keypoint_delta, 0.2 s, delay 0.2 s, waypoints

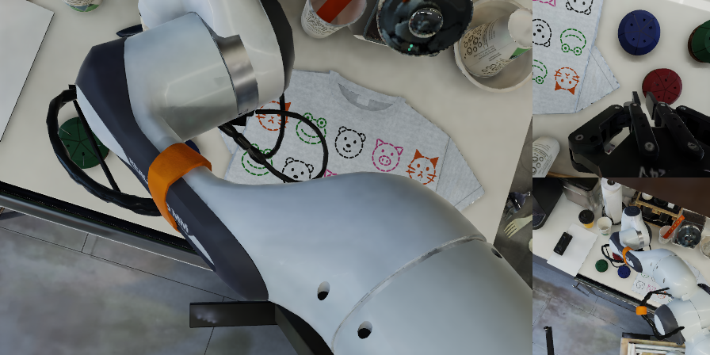R -2 736 136, 0 98 -18, -99 2 10, 17. Camera 1010, 15 99 1, 99 -15 0

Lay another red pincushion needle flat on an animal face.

R463510520502499488492498486
